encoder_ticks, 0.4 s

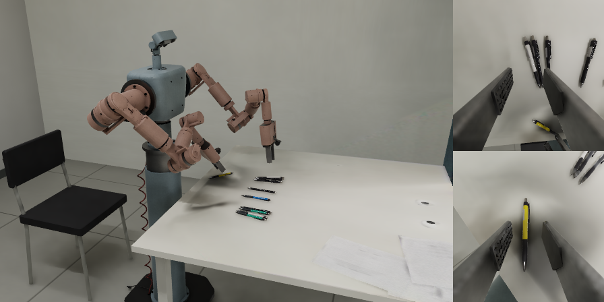R joints -52 112 10 -94 13 91 42, 249 140 51, 37 44 -81, 77 -64 0, 41. L joints -132 -88 138 -100 -32 116 -59, 488 226 100, 14 -8 -99, -1 -100 8, 42. Camera 944 -1676 852, -32 88 -34, 94 34 0
1457,3320,2160,979,2192,3085,2526,41,550,1044,3616,911,1685,3366,1376,42

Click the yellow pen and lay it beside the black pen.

1437,3312,2138,989,2174,3062,2536,26,551,1050,3611,909,1681,3363,1383,42
